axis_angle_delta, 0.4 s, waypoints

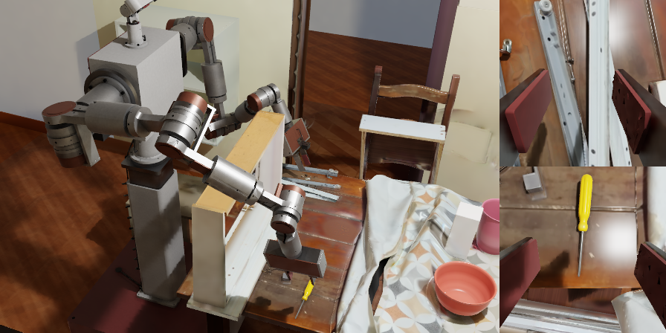R 653 -342 132, 10 38 -92, 100 -4 9, 60. L 502 248 100, 47 -12 -87, -17 -98 5, 42. Camera 906 -1477 1296, -28 78 -56, 94 34 0

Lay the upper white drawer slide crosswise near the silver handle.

right position: 0.0 0.0 -0.1; rotation: -0.33 0.56 0.76 0.1; gripper: 5.9
left position: -1.6 -2.0 -2.4; rotation: 0.51 -0.85 -0.15 3.7; gripper: 4.1
